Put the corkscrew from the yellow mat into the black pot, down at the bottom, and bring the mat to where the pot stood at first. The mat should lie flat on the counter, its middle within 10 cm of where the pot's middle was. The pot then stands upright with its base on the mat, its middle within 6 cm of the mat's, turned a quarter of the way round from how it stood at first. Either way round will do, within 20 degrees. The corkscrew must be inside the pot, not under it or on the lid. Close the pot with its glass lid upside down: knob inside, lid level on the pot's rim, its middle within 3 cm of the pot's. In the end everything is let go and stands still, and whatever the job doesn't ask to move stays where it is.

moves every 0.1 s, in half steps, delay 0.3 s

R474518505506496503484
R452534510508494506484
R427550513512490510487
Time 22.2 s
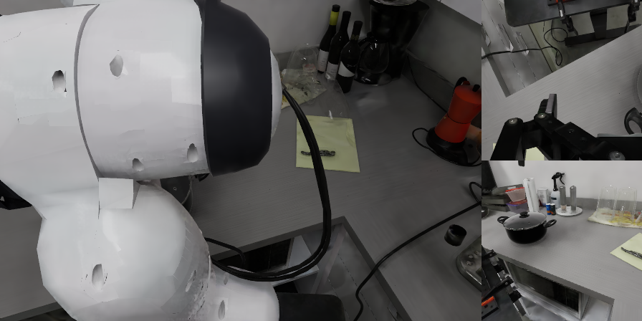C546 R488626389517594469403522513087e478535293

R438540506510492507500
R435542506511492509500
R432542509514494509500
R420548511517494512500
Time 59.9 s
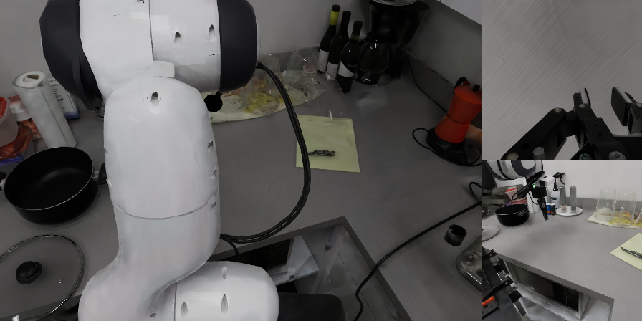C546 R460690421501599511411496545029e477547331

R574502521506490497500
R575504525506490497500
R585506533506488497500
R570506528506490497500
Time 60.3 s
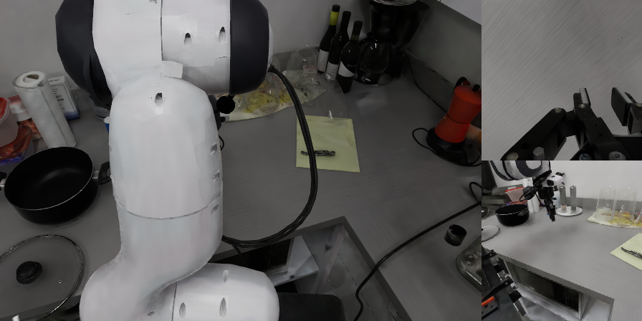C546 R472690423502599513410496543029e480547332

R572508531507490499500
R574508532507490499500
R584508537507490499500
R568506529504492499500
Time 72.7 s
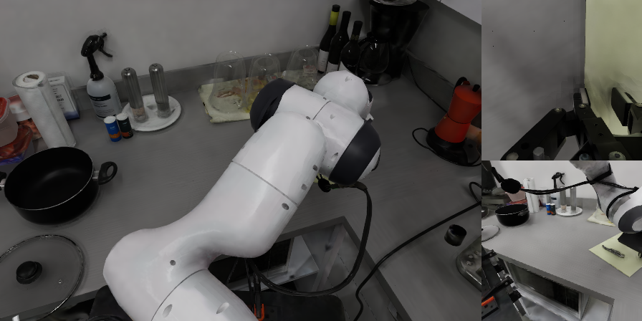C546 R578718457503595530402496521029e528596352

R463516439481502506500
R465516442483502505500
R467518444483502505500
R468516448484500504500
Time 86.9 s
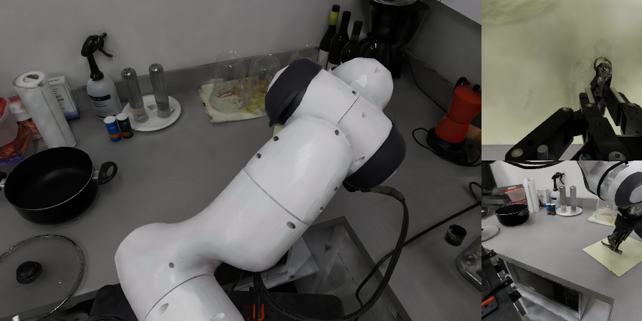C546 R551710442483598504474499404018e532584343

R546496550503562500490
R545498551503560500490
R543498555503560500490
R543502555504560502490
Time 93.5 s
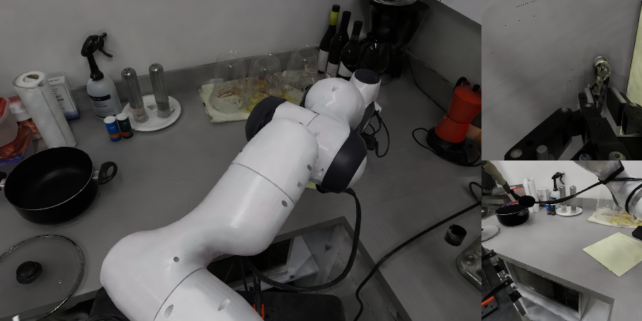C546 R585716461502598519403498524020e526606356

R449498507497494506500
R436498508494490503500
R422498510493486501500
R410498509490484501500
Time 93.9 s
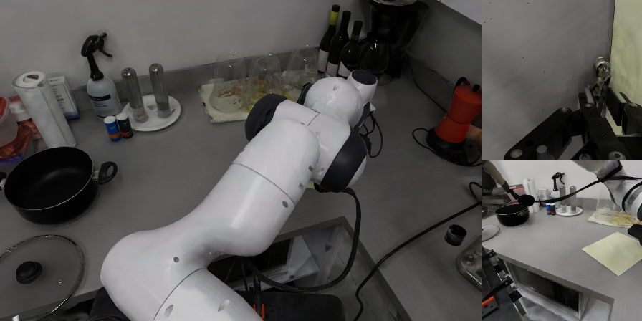C546 R578717463498598520403493523020e525605356

R405498506490482501500
R407498502489482500500
R410498497489482500500
R411498493487480498500
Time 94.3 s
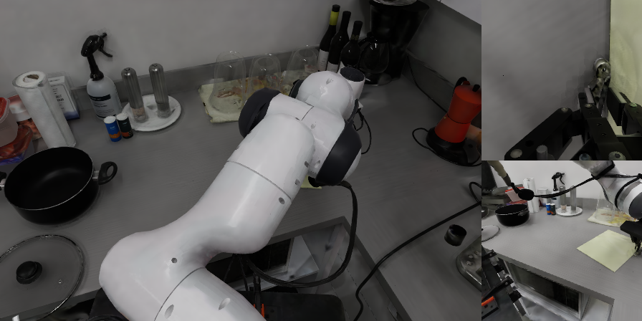C546 R566717466495598518402492516020e522603358

R414496490487480498500
R414496487487480498500
R413496485487480498500
R413496483487480498500
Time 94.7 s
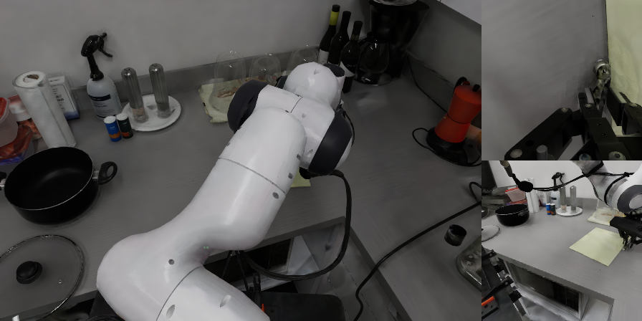C546 R552717467493599514401492507020e518599360

R413496483487480495500
R414496478487482495500
R414496478487482495500
R415494476487482495500
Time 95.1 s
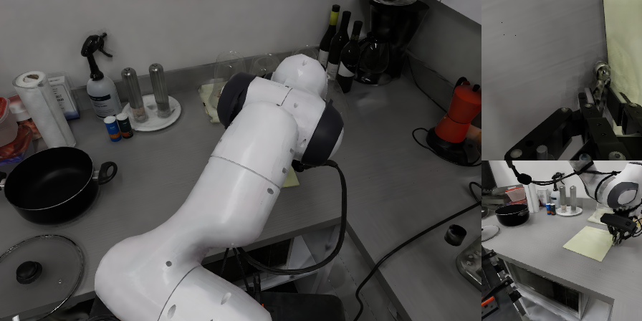C546 R541717467491599510400491499020e514596361

R416494474487482495500
R417494473487482495500
R419494472487482495500
R420494470489482494500
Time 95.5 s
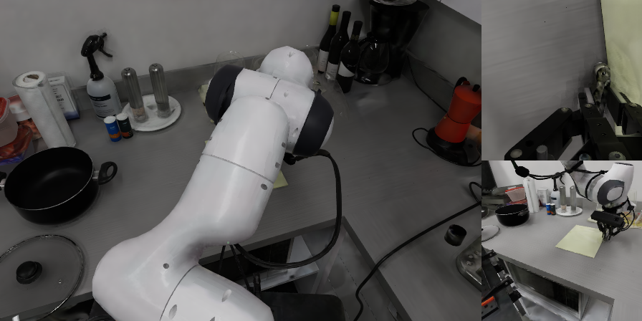C546 R525717465491599505401491488020e509592362

R421494467490482495500
R422494466492482494500
R422494466495484494500
R423492467497484494500
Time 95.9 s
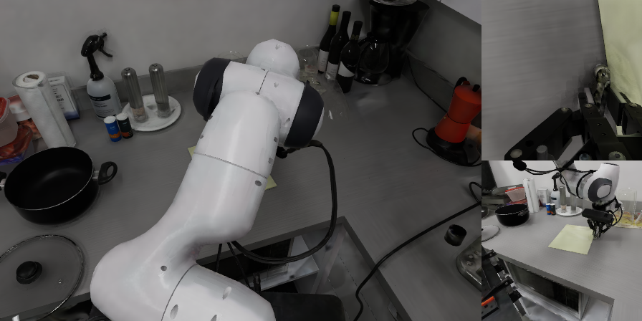C546 R513718462491600501402491480020e505589362

R423492467500484494500
R423492465500484494500
R425494463500484494500
R426494462500484494500
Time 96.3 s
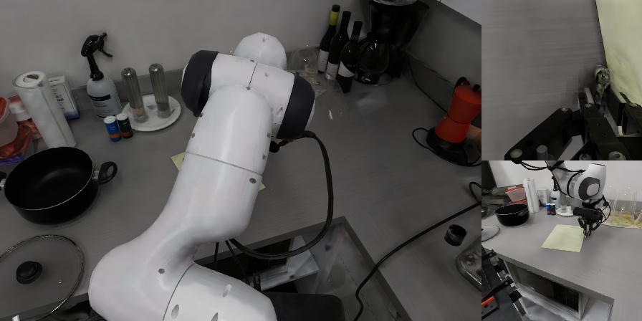C546 R499718457491600498405490470020e501585362

R426492462500484494500
R426492462500484494500
R428492461500484494500
R429492459500484494500
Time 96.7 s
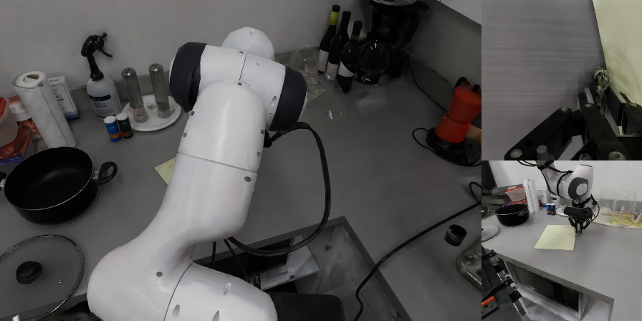C546 R486718452491600497408490461020e497580361

R429492459502484493500
R431492458503486494500
R431492458503486494500
R432492454502486496500
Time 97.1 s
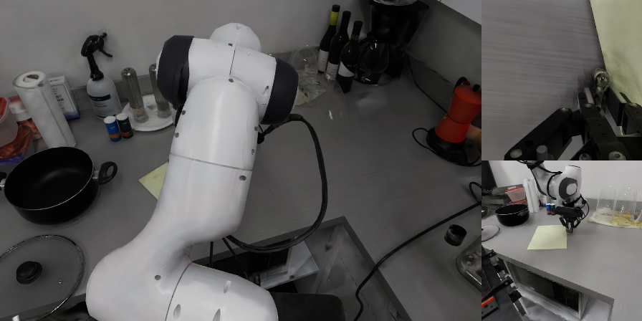C546 R475718446491600496412490454020e493577360

R434492455502486496500
R456490470503492494500
R463490475503494494500
R467490479503494494500
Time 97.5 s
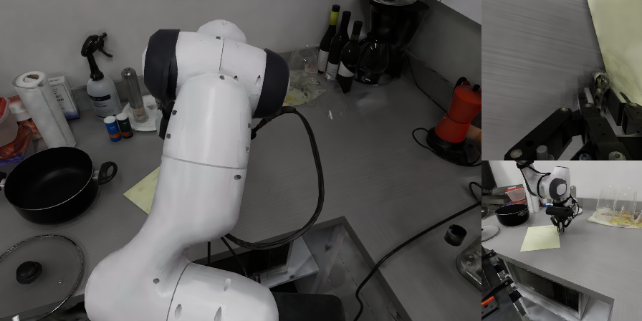C546 R463718437492600495418490444021e489573358

R468492480503494494500
R475492488503498494500
R478494491503498494500
R480494494
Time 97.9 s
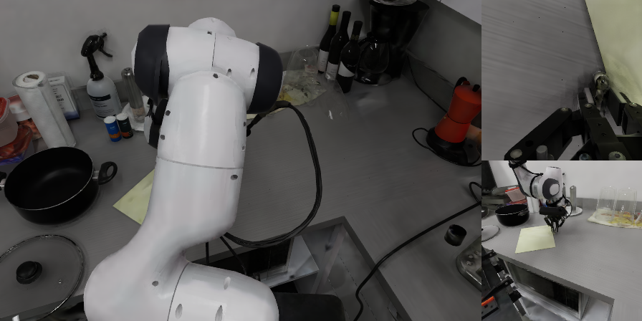C546 R457717432492600494421490440021e487571357

R482494495502500496500
R482492498
R486492502503500494500
R487492504
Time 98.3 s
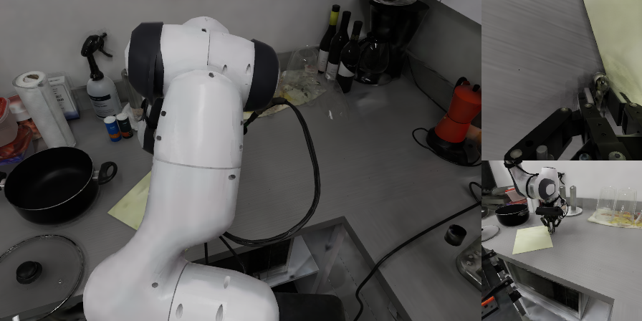C546 R454718429493600494423491437021e485569356

R487494504
R494498508509502489500
R499500514513502485500
R504500516513504485500
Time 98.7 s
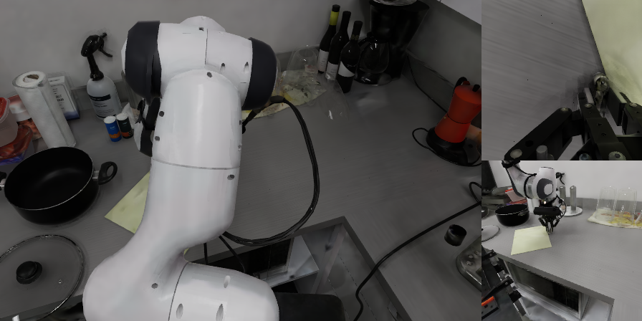C546 R451717427493600494424491436021e484569356

R502498514509504489500
R504496513506504492479
R505496514504504493479
R506496516504504493479
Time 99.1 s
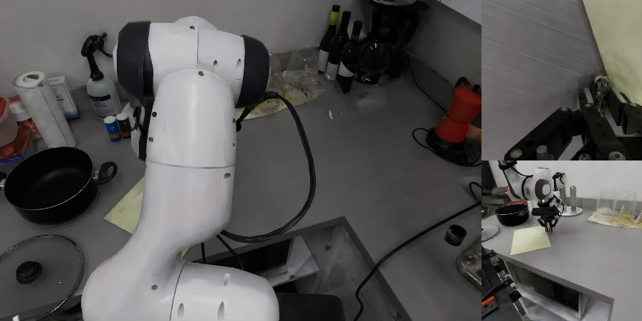C546 R451718427497600498424496435021e482568356

R506496516504504493490
R504496516503504494490
R501496513
R500498511
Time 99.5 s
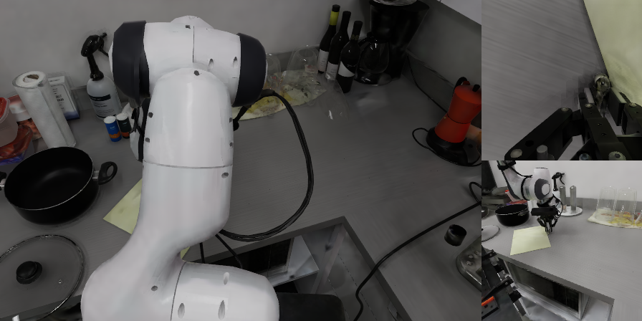C546 R451718427499600499423498436020e481568355

R500498511
R500500508
R501502504
hold
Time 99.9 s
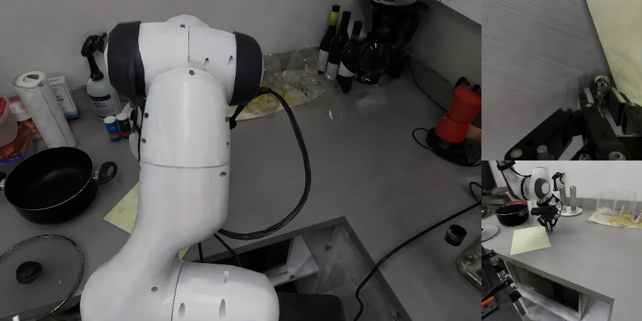C546 R451717428500600500422500437020e480568355

R499504499
R499504499
R499504499
R499504499
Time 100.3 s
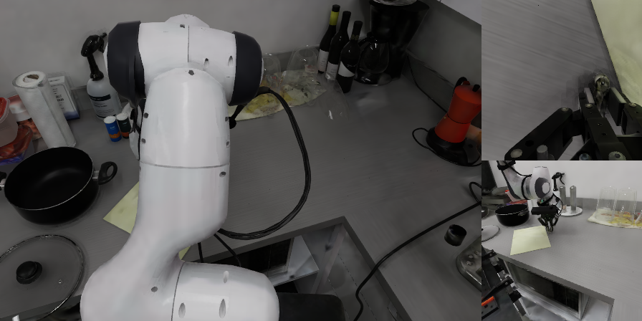C546 R452717429500600500422500437020e480568355

R497504500
R497504500
R497504500
R497504500
hold
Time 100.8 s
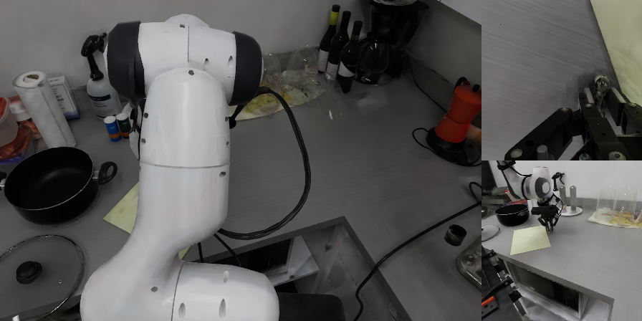C546 R452717429500600500422500437020e480568355

hold
hold
hold
hold
R499470501
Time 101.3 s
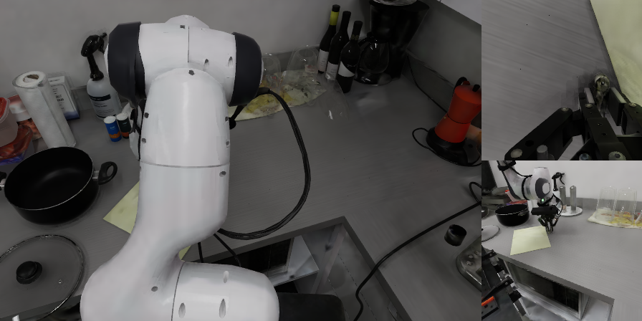C546 R452718429500600500422500437020e480568355

R500440500
R471414492
R444396484
R412388470
R391390459
R381394452
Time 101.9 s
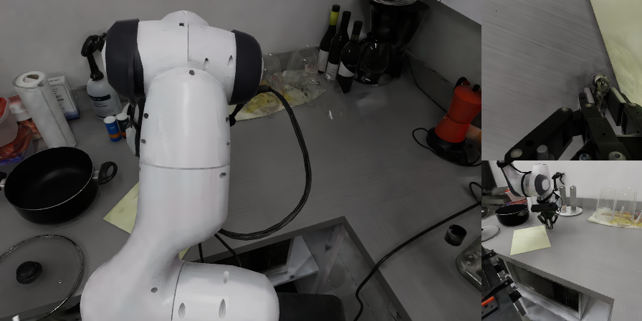C546 R448711431501600500423501436020e478565353

R379398449
R383404450499502501490
R390408455499500501490
R405426463499490501490
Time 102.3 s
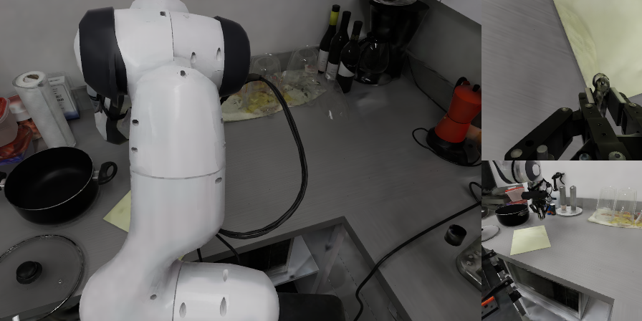C546 R429696428500600501424501435020e474558347

R418444470497480500490
R432466476497468500490
R440482479497456500490
R447492484499448501490
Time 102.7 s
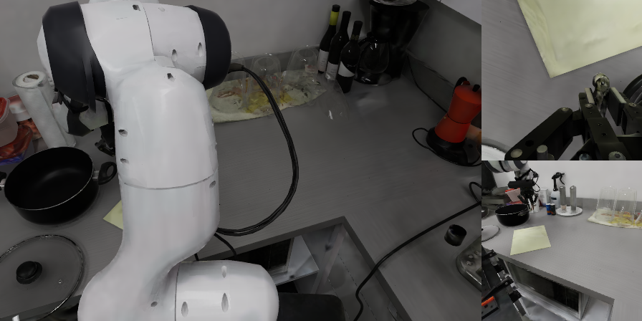C546 R411685422500600501427501431020e468554342

R448498488499444501490
R445504491497444500490
R442506491497442500490
R439506494497442500490
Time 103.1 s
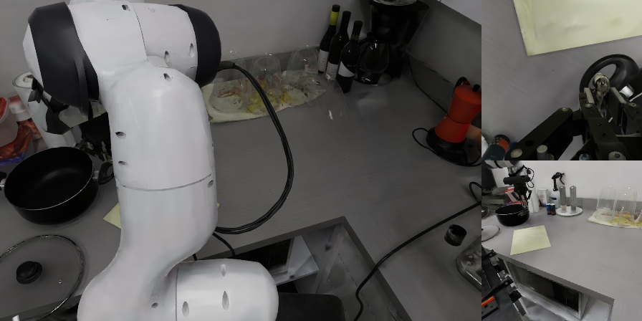C546 R402682419500600501444501417020e466555341

R438506492499442501490
R437504493499442501490
R438504492499440501490
R437504493497440500490
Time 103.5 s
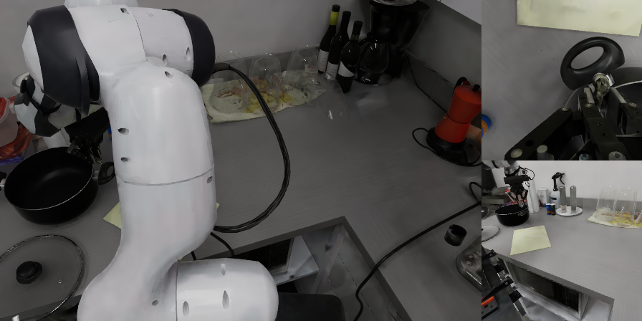C546 R393683417500600501469501405020e464557343

R437504493497440500490
R435504495497442500490
R435504495499442501490
R435504495499440501490
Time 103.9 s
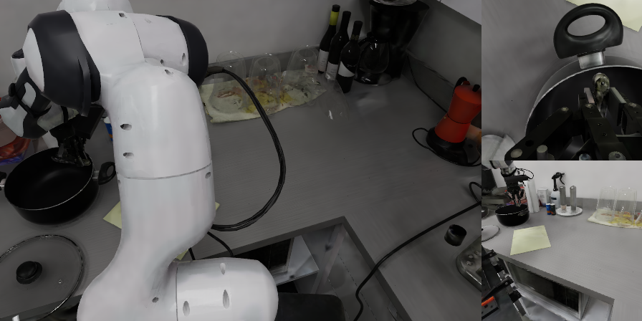C546 R384683415500600500497500400020e462560346

R435504495499440501490
R434504493499440501490
R434504493499440501490
R434504493497440500490
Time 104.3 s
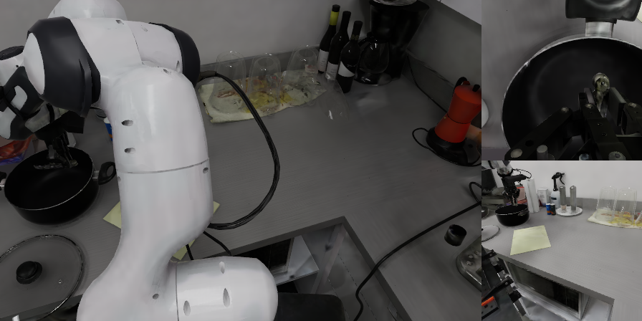C546 R376683414500600501522500402020e459563348

R431504493497442500490
R441530495499450501490
R449556498497458503490
R467584500497472503490
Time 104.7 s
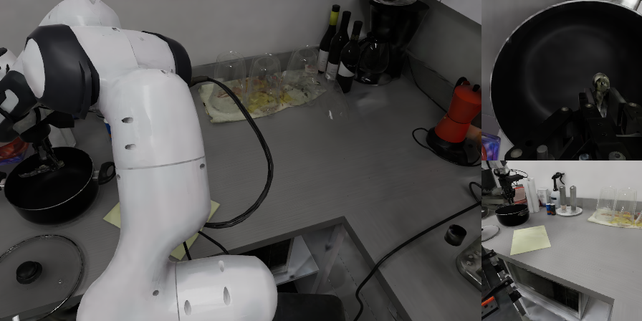C546 R367683412501600501549500413020e456567350

R479598503497484503490
R486606508498490504490
R485582511501492504490
R485572511501494504490
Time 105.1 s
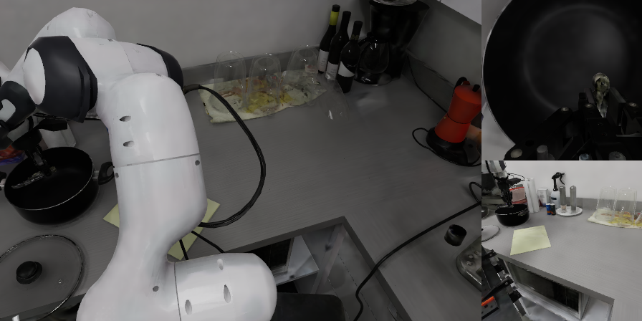C546 R361690410502600500563499423020e452573353

R484560512501494504490
R484552512504496504490
R485548511504496504490
R484542509504496504490
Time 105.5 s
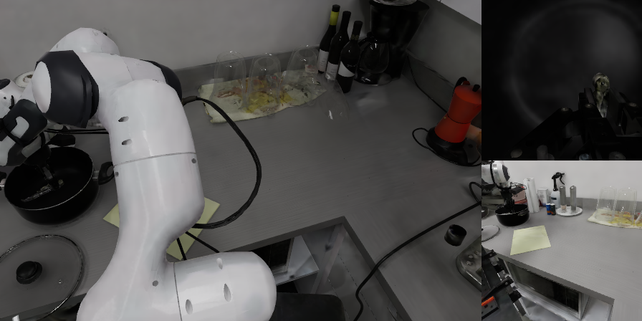C546 R362705410502600498565497424020e450581357

R486534508
R486528508
R487524509
R487522509
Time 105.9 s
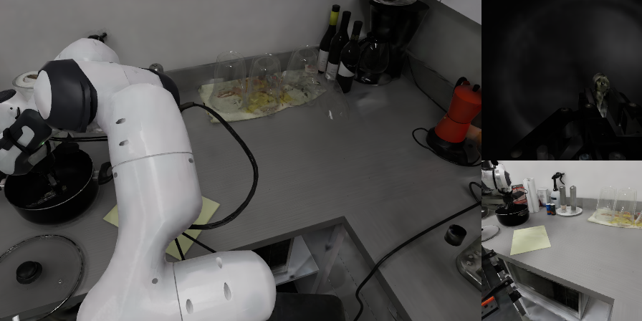C546 R361711410502600499566498425020e448585359

R487522509
R488522508
R487516507
R487510507
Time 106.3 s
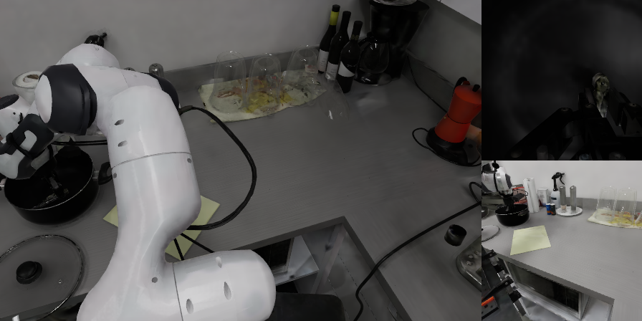C546 R361714411502600499566498425020e447587359

R487506507
R488502508
R488502508
R491502505
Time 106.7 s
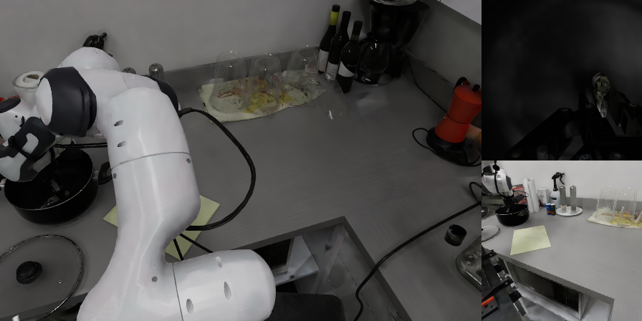C546 R361716410502600498566498425020e447589360

R494502503
R497502500
hold
hold
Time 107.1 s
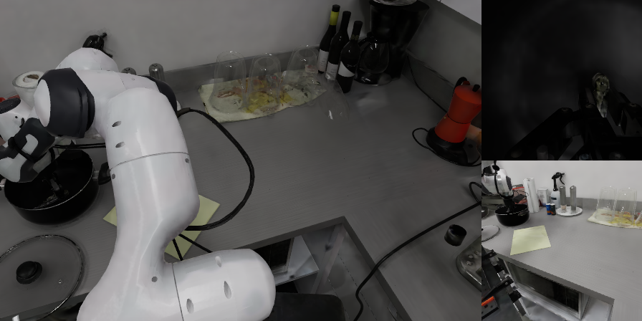C546 R360716412500600500566500425019e446589359

hold
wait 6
R500500497497500500516
R500500497497500500516
R500500497497500500516
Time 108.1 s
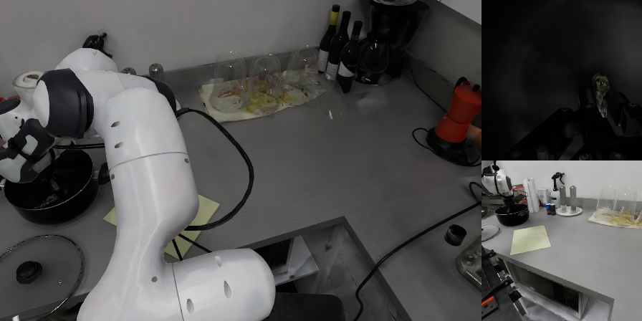C546 R360716412500600501566500425019e446589359

R500500497497500500509
hold
hold
R501498504
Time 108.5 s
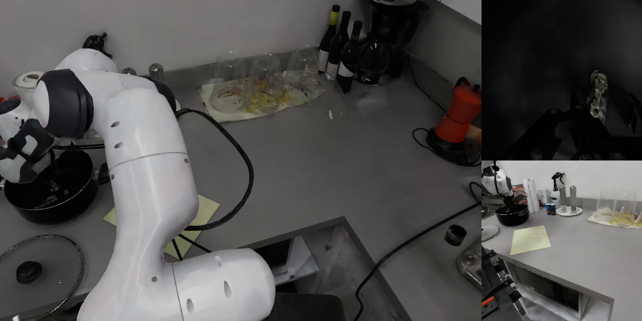C546 R360717411500600500566500425035e446589359

R503498503
hold
hold
hold
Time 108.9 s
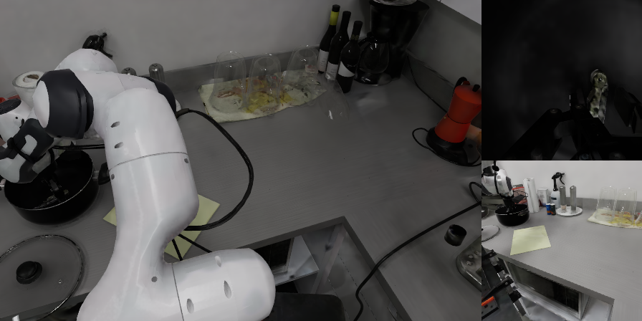C546 R359717411500600500566500425035e446589359

R501452499
R500404500
R501360499
R509332497
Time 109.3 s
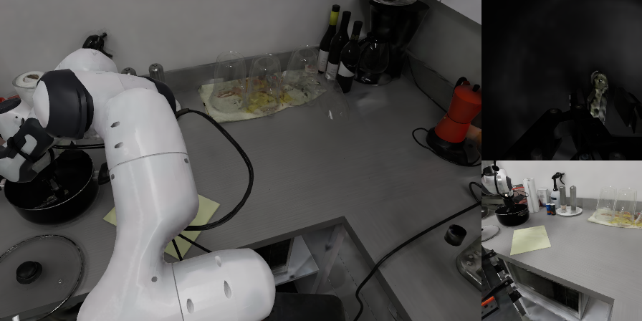C546 R360716411500600499566499425035e446588359

R532338476504500499500
R554360450506498497500
R578402425506498497500
R595434411506498497500
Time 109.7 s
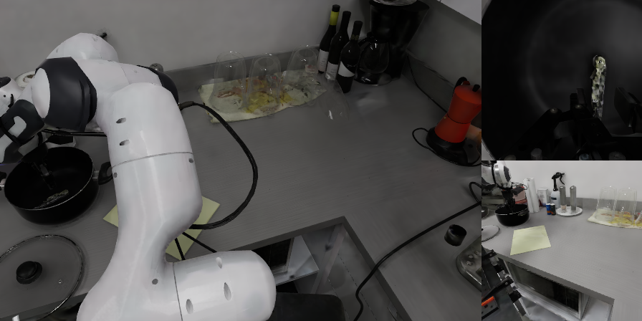C546 R356696413498600498566500425035e450580356

R598454412507500499500
R585470427507502499500
R577474433507502499500
R567476440507502499500
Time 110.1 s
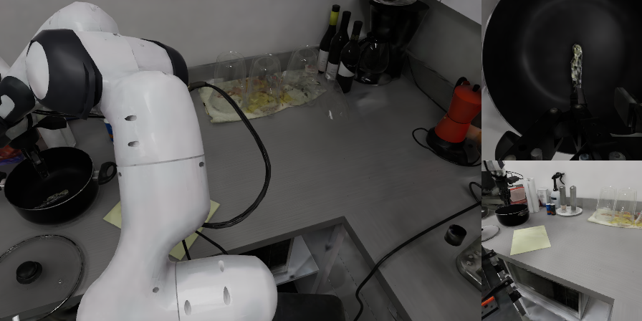C546 R363684405497600499567501426035e456567350

R559476446508502500500
R553478451508502500500
R548480458508502500500
R544482465506502500500
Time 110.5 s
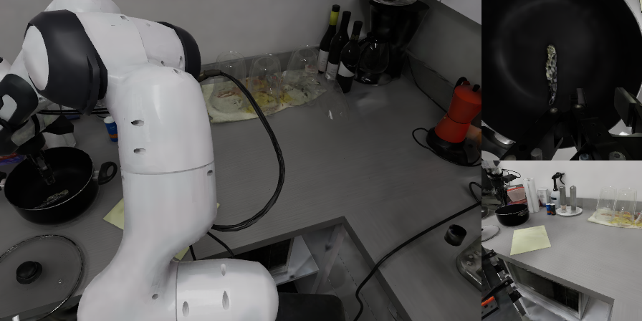C546 R370681398497600500567502426035e461559345

R539484469506502500500
R536486472506502500500
R535486473506502500500
R535488473507502502500
